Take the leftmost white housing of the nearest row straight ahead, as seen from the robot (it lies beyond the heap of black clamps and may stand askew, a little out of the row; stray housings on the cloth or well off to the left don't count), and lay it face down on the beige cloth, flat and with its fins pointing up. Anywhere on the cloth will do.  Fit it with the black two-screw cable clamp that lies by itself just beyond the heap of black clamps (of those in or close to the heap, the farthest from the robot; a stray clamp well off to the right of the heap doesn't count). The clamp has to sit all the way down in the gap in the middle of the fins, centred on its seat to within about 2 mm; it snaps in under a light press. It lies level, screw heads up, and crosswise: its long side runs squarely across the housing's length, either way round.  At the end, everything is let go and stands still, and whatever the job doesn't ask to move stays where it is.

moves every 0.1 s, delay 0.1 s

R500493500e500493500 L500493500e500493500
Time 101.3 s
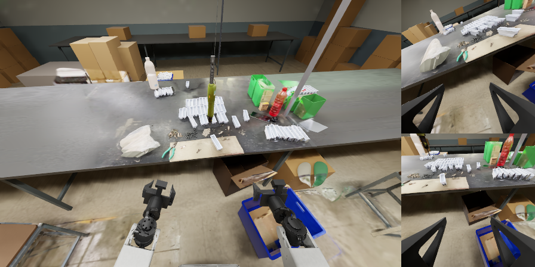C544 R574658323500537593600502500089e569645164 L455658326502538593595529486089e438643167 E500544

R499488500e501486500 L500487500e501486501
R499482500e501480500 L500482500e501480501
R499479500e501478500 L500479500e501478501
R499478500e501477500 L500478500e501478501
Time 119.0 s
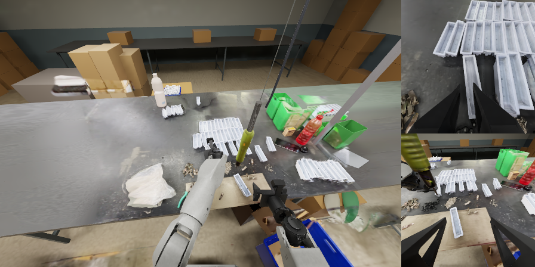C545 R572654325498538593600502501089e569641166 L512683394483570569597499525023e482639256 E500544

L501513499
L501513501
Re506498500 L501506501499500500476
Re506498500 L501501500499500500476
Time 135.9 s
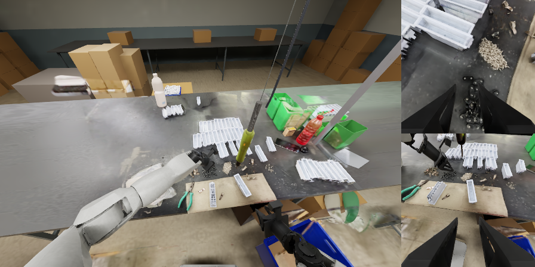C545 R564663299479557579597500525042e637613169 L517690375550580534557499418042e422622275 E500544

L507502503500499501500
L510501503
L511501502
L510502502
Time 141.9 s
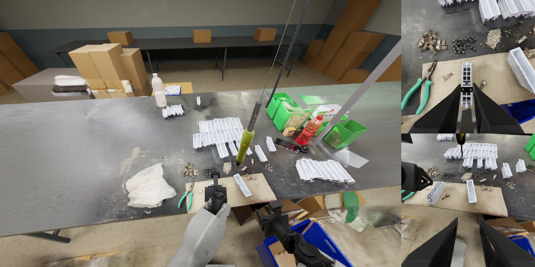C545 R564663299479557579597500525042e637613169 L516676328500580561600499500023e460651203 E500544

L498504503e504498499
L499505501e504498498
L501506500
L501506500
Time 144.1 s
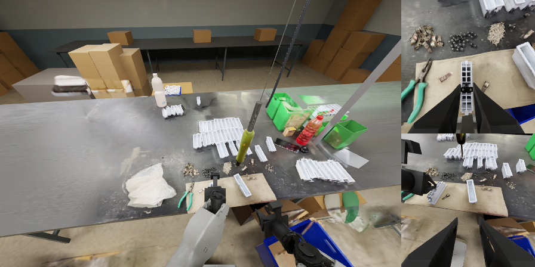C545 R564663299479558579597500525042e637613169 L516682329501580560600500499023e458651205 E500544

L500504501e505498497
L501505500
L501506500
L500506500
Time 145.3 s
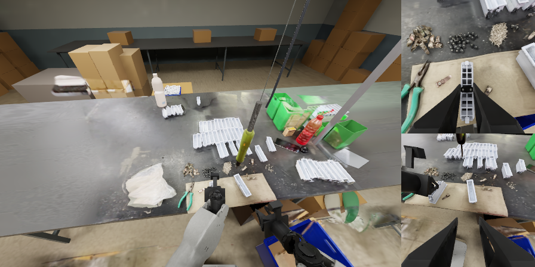C545 R564663299479558579597500525042e637613169 L515685331501579562600500499024e458651205 E500544

L501495497
L500491500
L499493500
L500495500
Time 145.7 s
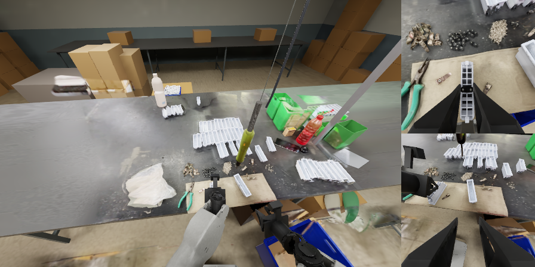C545 R564663299479558579597500525042e637613169 L516685330501580560600500499024e458651205 E500544

L499497500
L499497500
L500497500
L500497501
L500498501
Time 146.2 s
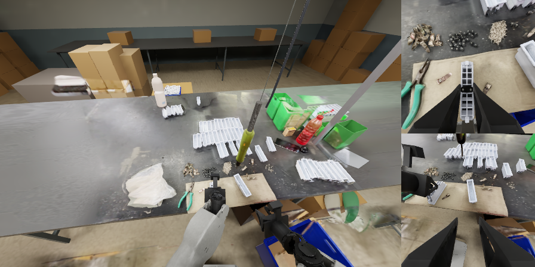C545 R564663299479558579597500525042e637613169 L516685330500580560600500499024e458651205 E500544

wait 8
L500501500
L500504500
L500503500500501500515
L500500499500501500515e504498496
L500500500500501500514e505498496
hold
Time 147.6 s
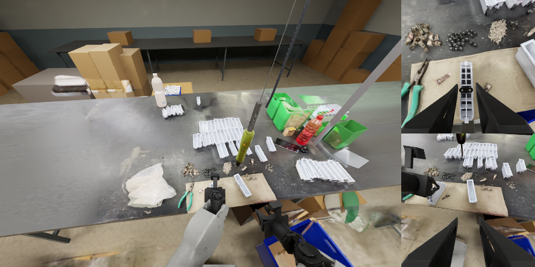C545 R564663299479558579597500525042e637613169 L515685331500579561600501499037e459651205 E500544

L502500498
L502500498
hold
Re501497501 Le494499503
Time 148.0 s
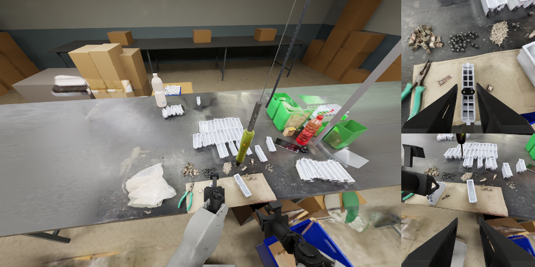C545 R564663299479558579597500525042e637613169 L515685331501579561600500499037e459651204 E500544

L500490497
Re501498500 L498489497e495498500
L497482497
L496477493503501500513
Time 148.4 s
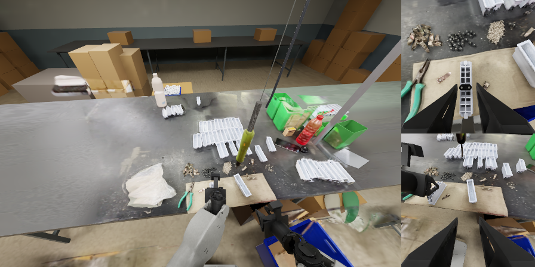C545 R564663299479558579597500525042e637613169 L516682329501580560600500498037e457651203 E500544

L495473489506502499513
L489470481510504499508
L486468475513506499500
L485473477511506500500e462490473
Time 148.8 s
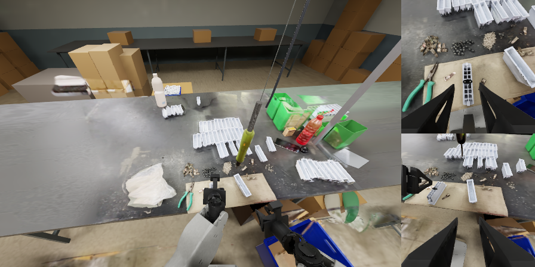C545 R564663299479558579597500525042e637613169 L514672324506573568600498493048e451650199 E500544

Re500498500 L489487488506503501500e477493488
L494488490504502500500
L499489494503502499500
L496491499
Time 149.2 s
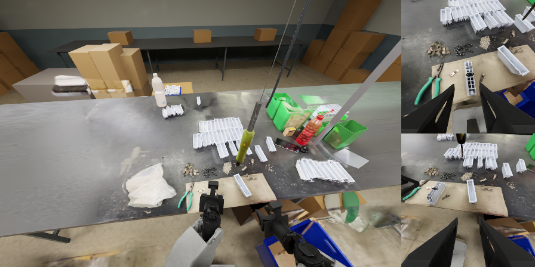C545 R564663299479558579597500525042e637613169 L512665317511566574599499487048e440648193 E500544

L497497502
L499498501
L499497501
L500497500
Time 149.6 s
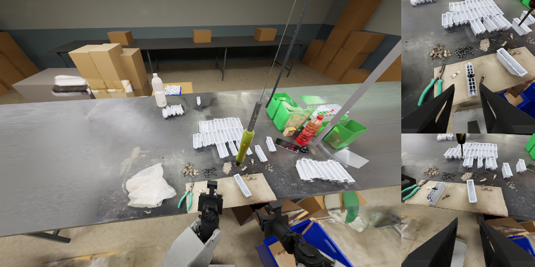C545 R564663299479558579597500525042e637613169 L511665318510566575599500487048e438647193 E500544

L500498500
L499498501
hold
hold
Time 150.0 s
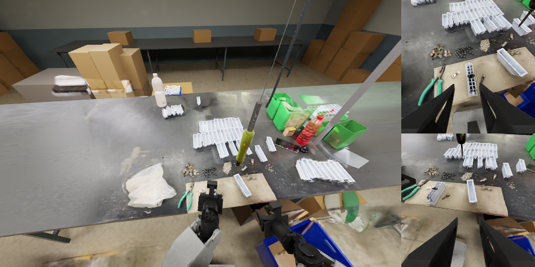C545 R564663299479558579597500525042e637613169 L511665318510566575599499487049e438647193 E500544

hold
hold
hold
hold
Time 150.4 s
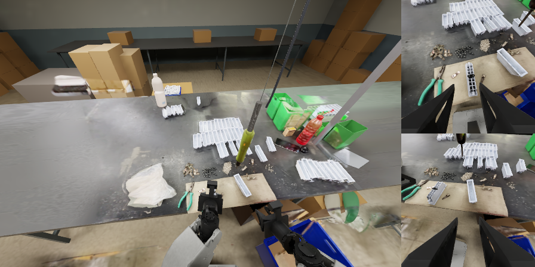C545 R564663299479558579597500525042e637613169 L511665318510566575599499487049e438647193 E500544

hold
hold
hold
hold
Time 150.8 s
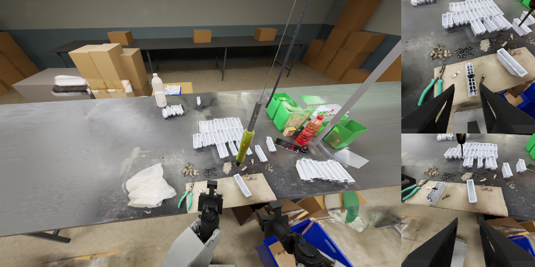C545 R564663299479558579597500525042e637613169 L511665318510566575599499487049e438647193 E500544

done
